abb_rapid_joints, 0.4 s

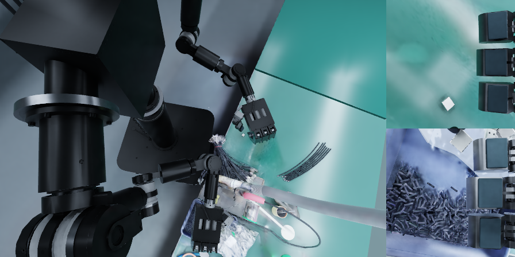R joints 106 -92 -94 -52 100 -107 -72, 363 -441 36, 0 16 -99, 57 81 13, 13, tips -110 -72 126, -94 -91 115, -67 -105 114, -45 -124 111. L joints -88 -95 -101 75 -81 -48 -64, 458 -1 70, 0 12 -99, 92 -38 -5, 29, tips -112 68 129, -100 102 127, -77 121 127, -53 138 119. Torso joints 43. Base. Camera 252 -312 920, -6 31 -95, 98 19 0
T_ROB_R: MoveAbsJ [106.1,-92.0,-93.6,-51.5,99.7,-107.3,-71.7], vmax, fine, tool0;
T_ROB_R: g_MoveTo 12.8;
T_ROB_R: Set_thumb [-110.2,-71.6,125.5];
T_ROB_R: Set_index [-93.6,-91.1,115.3];
T_ROB_R: Set_middle [-67.0,-105.2,114.5];
T_ROB_R: Set_ring [-44.9,-124.1,110.7];
T_ROB_L: MoveAbsJ [-87.5,-95.4,-100.8,75.0,-81.2,-47.7,-64.5], vmax, fine, tool0;
T_ROB_L: g_MoveTo 28.9;
T_ROB_L: Set_thumb [-112.2,67.9,129.1];
T_ROB_L: Set_index [-100.0,101.8,127.0];
T_ROB_L: Set_middle [-76.8,121.1,127.4];
T_ROB_L: Set_ring [-53.1,138.2,119.3];
Set_torso [42.7];
Set_base [0.0,0.0,0.0];

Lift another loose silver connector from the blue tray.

T_ROB_R: MoveAbsJ [106.0,-92.1,-93.8,-52.7,99.5,-107.7,-72.6], vmax, fine, tool0;
T_ROB_R: g_MoveTo 12.1;
T_ROB_L: MoveAbsJ [-87.5,-95.3,-100.5,76.2,-80.2,-47.7,-66.0], vmax, fine, tool0;
T_ROB_L: g_MoveTo 35.9;
T_ROB_L: Set_thumb [-112.3,66.6,130.2];
T_ROB_L: Set_index [-104.3,107.3,129.5];
T_ROB_L: Set_middle [-81.2,127.2,129.9];
T_ROB_L: Set_ring [-57.2,144.3,121.7];
